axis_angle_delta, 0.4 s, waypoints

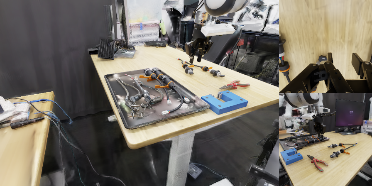R 580 -160 113, 12 -7 -99, 39 92 -2, 40. Camera 206 534 346, 66 -58 -48, -67 -74 -3

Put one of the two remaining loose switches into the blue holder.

position: -2.6 -15.9 -2.8; rotation: 0.45 0.77 0.45 8.2; gripper: 4.0
